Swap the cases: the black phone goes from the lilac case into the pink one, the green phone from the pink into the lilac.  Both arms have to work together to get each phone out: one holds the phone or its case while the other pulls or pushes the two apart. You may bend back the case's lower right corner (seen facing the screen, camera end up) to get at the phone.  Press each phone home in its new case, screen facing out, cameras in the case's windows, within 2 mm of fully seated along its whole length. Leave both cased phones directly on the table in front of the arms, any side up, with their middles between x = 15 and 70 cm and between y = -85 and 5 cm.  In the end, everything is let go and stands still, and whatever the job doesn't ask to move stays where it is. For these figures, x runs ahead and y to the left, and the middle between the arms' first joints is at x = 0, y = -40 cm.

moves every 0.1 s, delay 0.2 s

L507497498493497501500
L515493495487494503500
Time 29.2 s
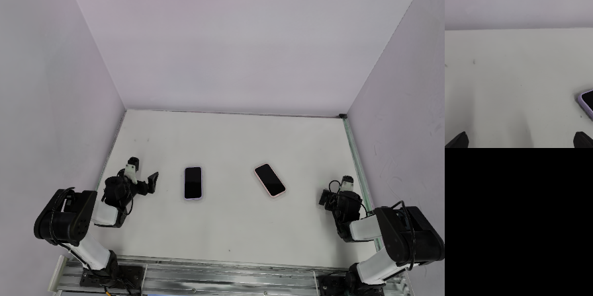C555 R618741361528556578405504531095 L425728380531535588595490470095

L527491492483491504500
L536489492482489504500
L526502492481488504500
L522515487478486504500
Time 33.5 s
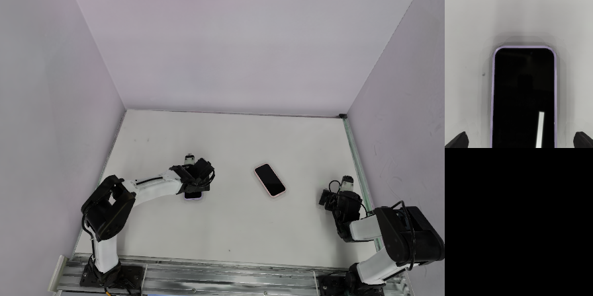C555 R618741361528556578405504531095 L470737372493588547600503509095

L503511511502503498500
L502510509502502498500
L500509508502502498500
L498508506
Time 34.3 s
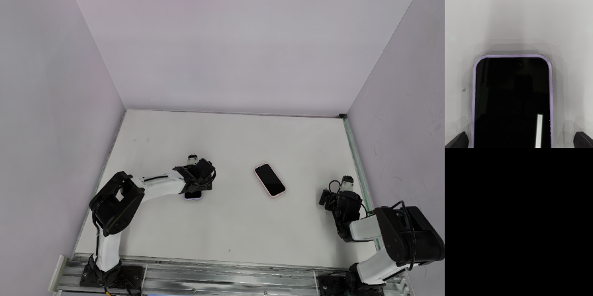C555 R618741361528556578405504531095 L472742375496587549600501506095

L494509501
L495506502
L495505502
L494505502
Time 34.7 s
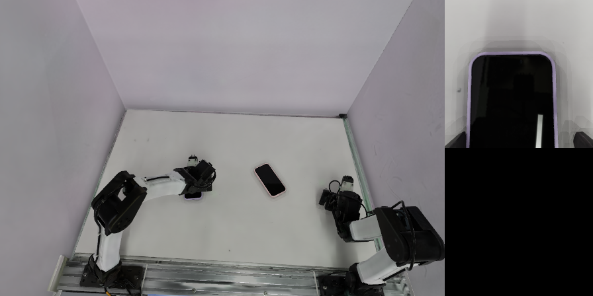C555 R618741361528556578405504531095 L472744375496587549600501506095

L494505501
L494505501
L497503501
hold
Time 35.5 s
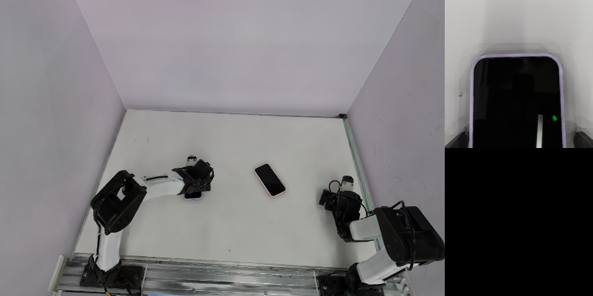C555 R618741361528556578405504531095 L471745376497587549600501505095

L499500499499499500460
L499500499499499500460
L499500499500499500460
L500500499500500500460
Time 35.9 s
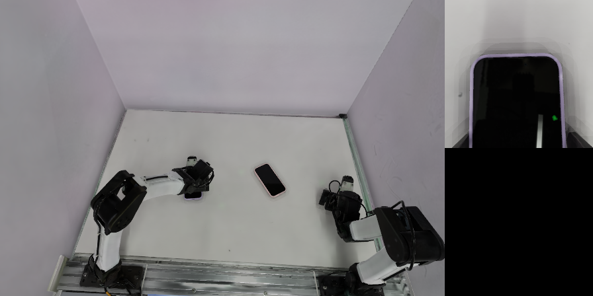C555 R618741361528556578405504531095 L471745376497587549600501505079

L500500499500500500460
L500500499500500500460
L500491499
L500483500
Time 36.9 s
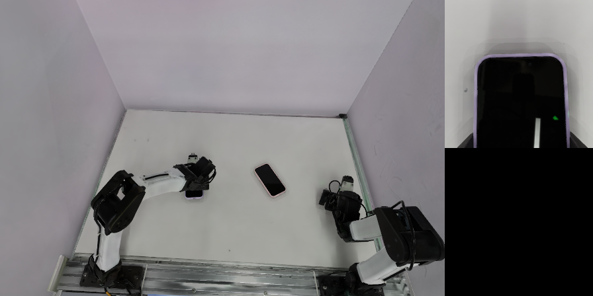C555 R618741361528556578405504531095 L474741376495589546600503505075

L537507498502498500490
L529511502503497500490
L525510505505497499490
L519505506505498498490
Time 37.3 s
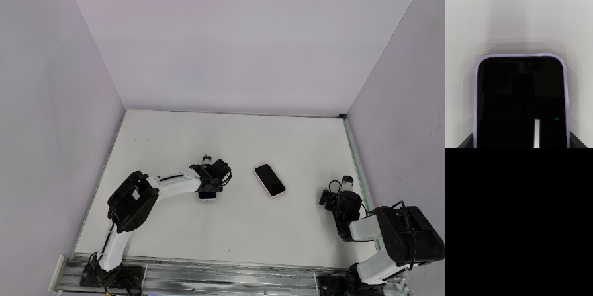C555 R618741361528556578405504531095 L486744374496589545600503503075

L516508504504499497490
L514507504503500498490
L513507503502501497490
L510507501501501499520
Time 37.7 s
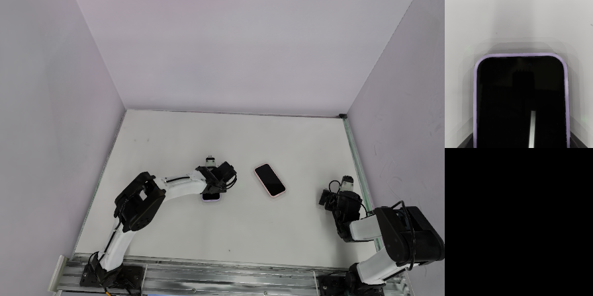C555 R618741361528556578405504531095 L489745374494588547600504505075

L510507501501501499520
L510507501501501499519
L508506498
L505506496
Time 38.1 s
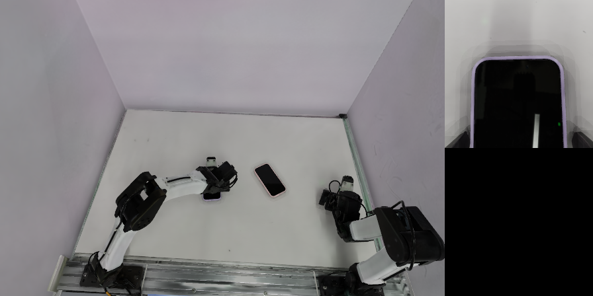C555 R618741361528556578405504531095 L490745375496587549600501506092

L502506495
L502506495
L501506495
L501506494
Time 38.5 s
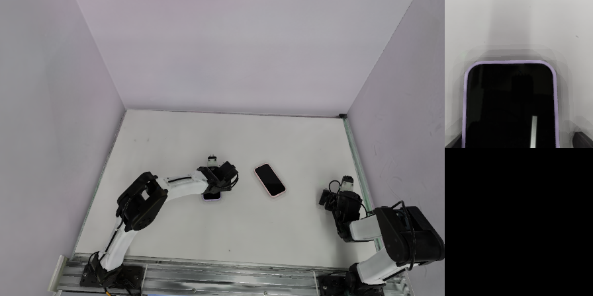C555 R618741361528556578405504531095 L492745377497586550600500506093

L501499494
L500491495
L498482495498509501500
L497472495499516501500
R494493500499498500500 L494463496500524500500
R488487500498497500500 L492454498501529499500
R475480500498496501500 L493448504503530496500
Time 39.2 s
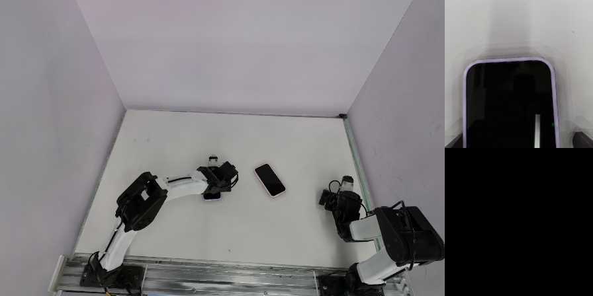C555 R618742361528556578405504531095 L492745375499587549600502499093

R464474503499495501500 L494443512505529494500
R468479503 L496451512506523494500
R470486499497500500500 L496457509506522495500
R471490496497502500500 L496462507506521495500
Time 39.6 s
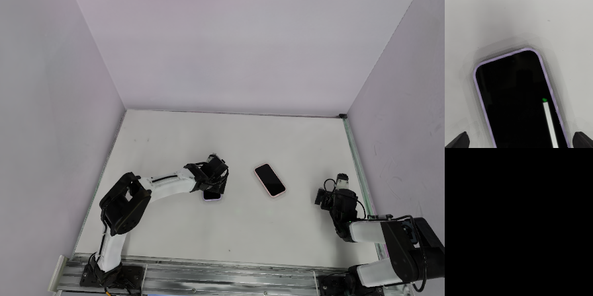C555 R612738361522558579403504525095 L489738373509589544597502476093

R464488497497502500500 L493462506505521495500
R474486500500503500500 L494463508506516495500
R476485502501504500500 L494460509507516494500
R475487500500505500500 L493461507506517495500
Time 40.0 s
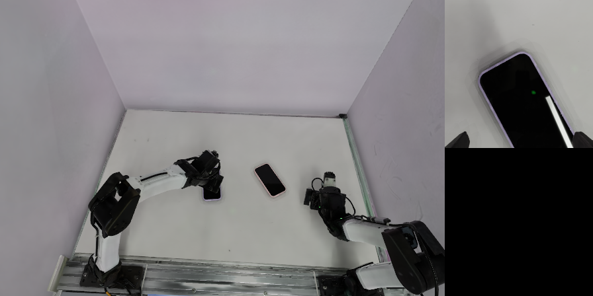C555 R599735361517561577402504518095 L487733374519589541591501458093

R466486501500504500500 L491460507506520495500
R472488502501503500500 L492464507506515495500
R475493500500504499500 L490463505505516495500
R476497498499505498500 L490464503505517495500
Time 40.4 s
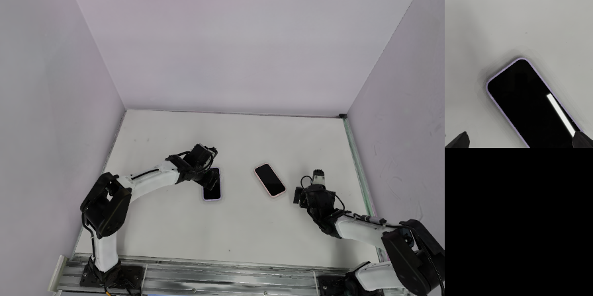C555 R586732361514561578401502515095 L485728376527588538583499444093

R466495499499503498500 L487462502505520495500
R471493501 L489464503505516495500
R474493501500503499500 L489463503505517495500
R475495500500504498500 L490463502505518495500
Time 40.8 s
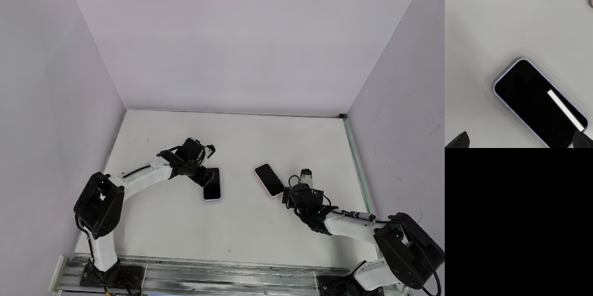C555 R575731361512563577401503513095 L481725378534588534574498433093

R464495500500503498500 L488460503505520495500
R471494500 L491459505507516494500
R473495500500503499500 L492456506508517494500
R474495500500503498500 L491457504507519494500
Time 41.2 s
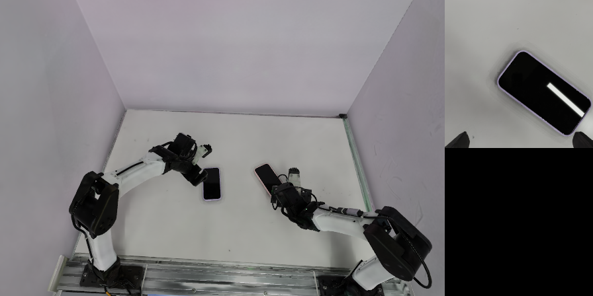C555 R564731361510564576401502511095 L477723378538588527564496423093

R465495501500502498500 L489455505507521493500
R472496499 L490459505507516494500
R473497499501502498500 L491465502506517494500
R474497500500502498500 L493469498505519495500
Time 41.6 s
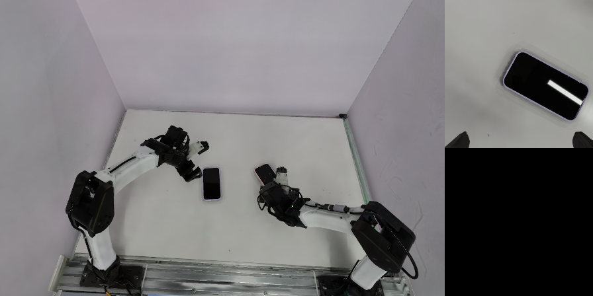C555 R552731362508566575400502509095 L474718380544587523552496415093

R464496501 L492467500505521494500
R471495500 L492471502505516495500
R472497499501501498500 L493478500503517495500
R473499500500501497500 L495483496502518496500
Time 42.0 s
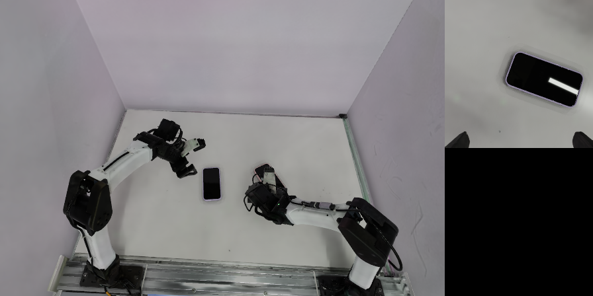C555 R541731362506567574400501507095 L471713381549585518539498408093

R465499502500501497500 L495483497502521495500
R472497501501501497500 L495482498502516495500
R473498499501501497500 L497482497502511495500
R473499499501501497500 L499483496502507496500
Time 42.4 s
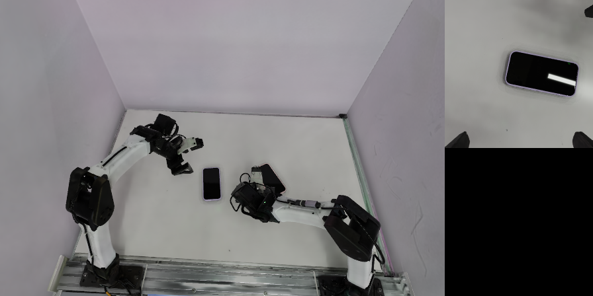C555 R532732362504568573400501505095 L470712381551585512526498404093

R464500501501501497500 L501483496502504496500
R473500500501501497500 L501482499502503496500
R473501499501500497500 L502482500502502495500
R473502500500500497500 L501483500502502496500
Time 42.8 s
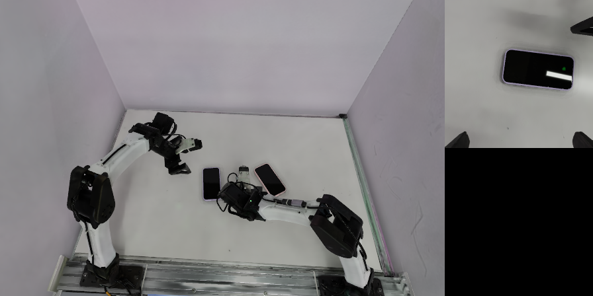C555 R519733363501569572400500502095 L469712381552585507518497402093

R466501503 L500488500502501497500
R472501501 L499492499
R478504498500500497500 L499493500
R484504498500500496500 L499493500
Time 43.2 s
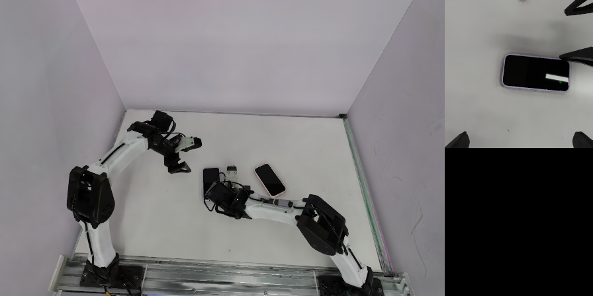C555 R508734364500570572400499500095 L469710381555583507516497401093

R483503501500500497500 L499494500
R483503500500499497500 L499494500
R488503498 L500497500
R491503498
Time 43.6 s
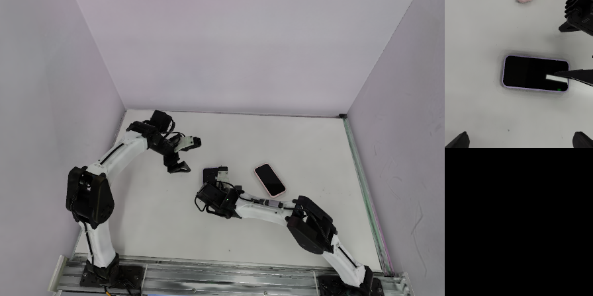C555 R501736365499570571400500499095 L469708381556583507516498401093

R492503498499499498500 L500503500
R492503499 L500503500
R492503500499498499500 L500503500
R492503500 L500503500
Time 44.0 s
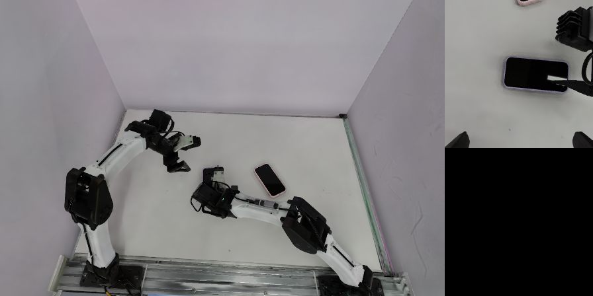C555 R498738365499571571400501498095 L469707381556582508516499401093

R492504499499498498500 L500503500
R493502500 L500503500
R496500499 L500503500
R499499498 L500503500
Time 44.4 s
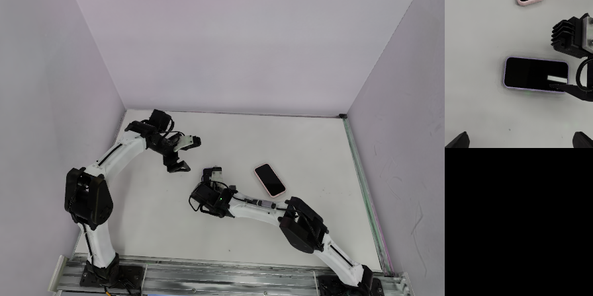C555 R496739366498571570400500498095 L469707381556582508516499401093

R499498498 L500503500
R499498498 L500503500
R499498498 L500503500
R499499498 L500503500
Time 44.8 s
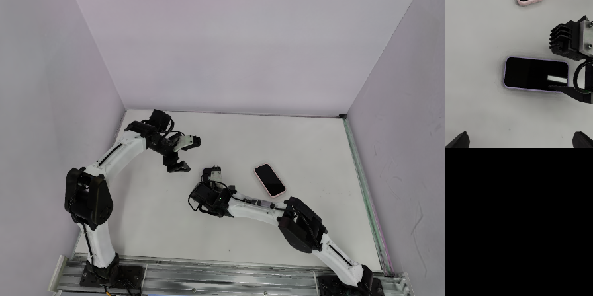C555 R495740366498572570400500497095 L469707381556582508516499401093

R500500498 L500503500
R500501498 L500503500
L500503500
L500502500
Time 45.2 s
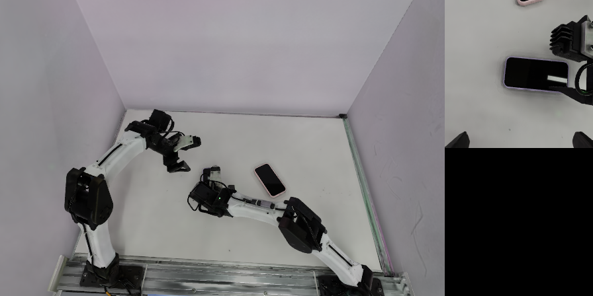C555 R495739366498572569400501497095 L469707381556582508516499401093

L500502500
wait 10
R495499501
R491499502500499501500
R487502503
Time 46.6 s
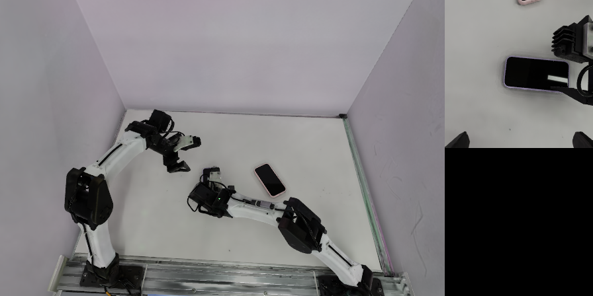C555 R495739365498572569400502496095 L469707381556583508516499401093

R487507503
R491512503
R496515502
R501514501499498497500
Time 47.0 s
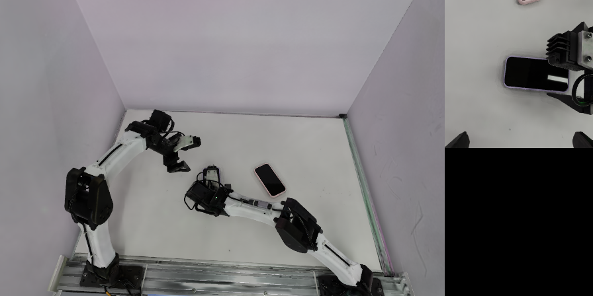C555 R491739367497571570400499496095 L469707381556583508516499401093

R500511501
R500509503
R500510504
R500511504
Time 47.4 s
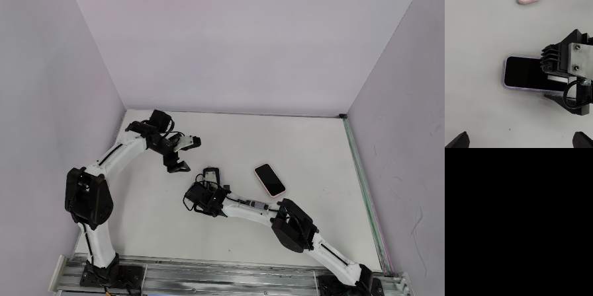C555 R490743368498572570400502495095 L469708381556583508516499401093

R501512504
R501510503
R501508502
R502508501
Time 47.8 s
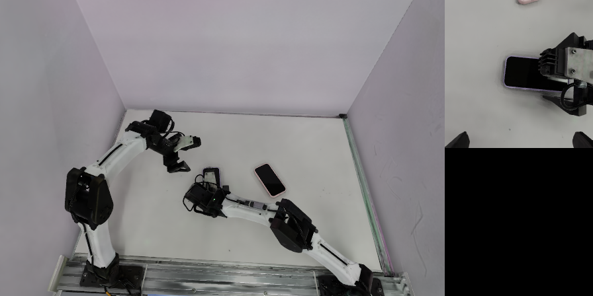C555 R489745368497571570400501494095 L469708381556583508516499401093

R502508500
R503508500
R503508500
R503508500
R503507500
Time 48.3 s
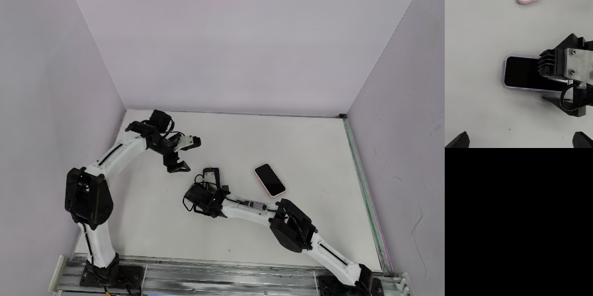C555 R489745368496571571400501494095 L469708381556583508516499401093

R503507499
R504507499
R504507499
R504507499
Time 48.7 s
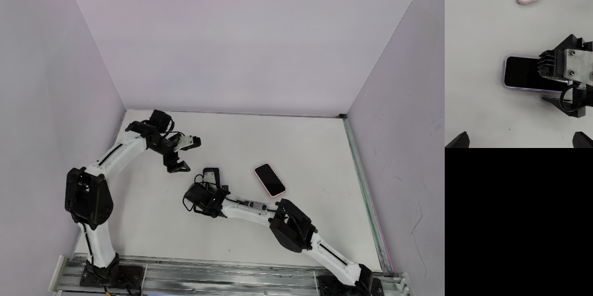C555 R489745369496570571400500494095 L469708381556583508516499401093

R504506498
R505506498498500498500
R505503499498500498460
R506499499498500498460
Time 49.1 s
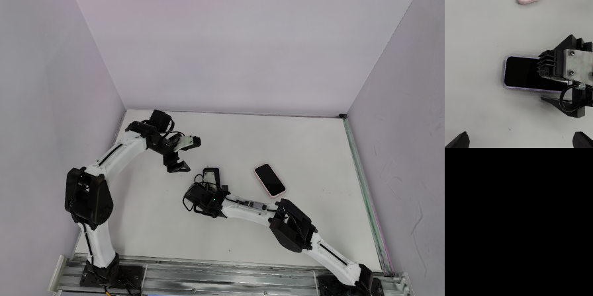C555 R488745369495570571400500494095 L469708381556583508516499401093

R506499499497500498460
R506499498497500498460
R505492498498500498460 L498497500500500495460
R505484499498500498460 L496494501501501489460
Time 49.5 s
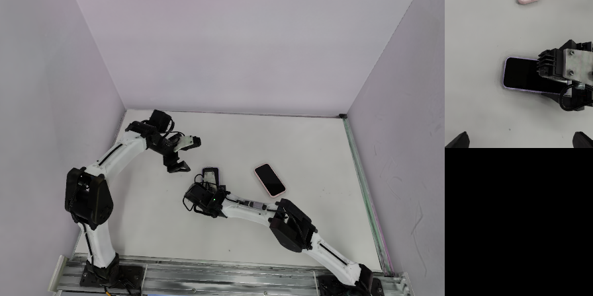C555 R489745369495570571400500494075 L469708381556583508516499401093

R505471499 L493489501501502485460
R505457499 L492479503503503481479
R505449500502494503490 L495466506505505478484
R504442501506488508490 L499460506507506477495
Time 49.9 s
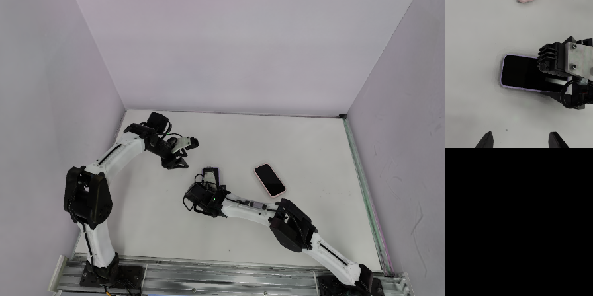C555 R489745369496571570400501494075 L467710381559580506518495402045

R505437504511482513490 L503457506507507476500
R499428510514479519490 L505455507507507476500
R485430515515484521490 L507461505507506481500
R473430517514489522490 L507467504507505486500
